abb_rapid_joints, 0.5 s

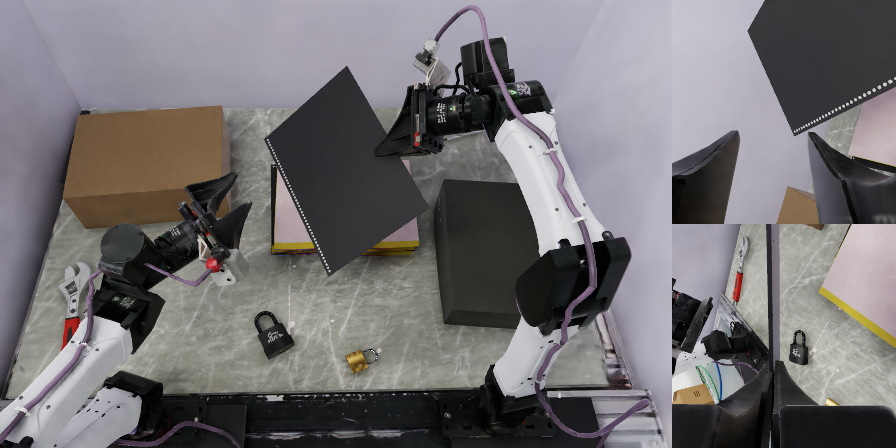R joints 11 102 108 -57 -49 17, 361 -98 318, 26 83 -50, 35 -56 -75, 2. L joints -18 49 25 31 37 60, 285 132 298, 57 -81 11, -30 -34 -89, 51. Camera -186 5 971, 52 -3 -85, -2 -100 2
T_ROB_R: MoveAbsJ [10.8,101.6,108.0,-57.3,-49.5,17.0], vmax, fine, tool0;
T_ROB_R: g_MoveTo 2.1;
T_ROB_L: MoveAbsJ [-17.6,48.8,25.2,30.8,36.6,59.5], vmax, fine, tool0;
T_ROB_L: g_MoveTo 51.2;

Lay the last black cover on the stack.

T_ROB_R: MoveAbsJ [15.4,92.3,100.7,-48.4,-33.5,-0.8], vmax, fine, tool0;
T_ROB_R: g_MoveTo 0.0;
T_ROB_L: MoveAbsJ [-16.8,49.6,25.4,30.2,36.7,59.0], vmax, fine, tool0;
T_ROB_L: g_MoveTo 52.1;
